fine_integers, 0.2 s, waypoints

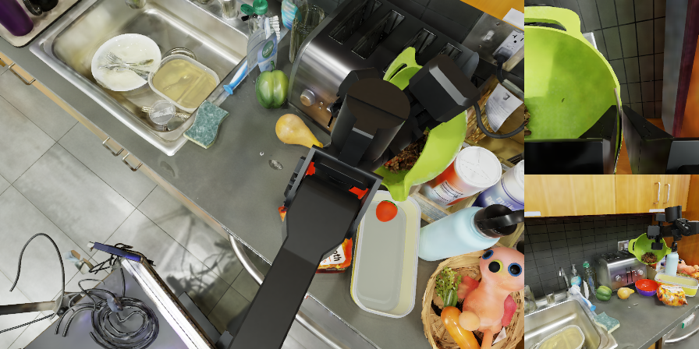R 509 11 355, 95 -25 -16, 12 -19 97, 3. Camera 173 35 742, 26 23 -94, 61 -79 -2
50931,1079,35545,15578,10170,10618,280

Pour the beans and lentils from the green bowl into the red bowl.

50915,996,35782,15602,10040,10685,0
